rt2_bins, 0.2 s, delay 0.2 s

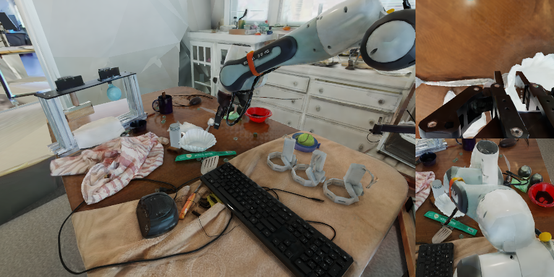R 794 -214 91, 25 5 -97, -29 96 -2, 18. Camera 372 515 522, 47 -72 -51, -84 -54 -2

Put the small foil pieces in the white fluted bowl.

0 139 140 128 130 122 128 255
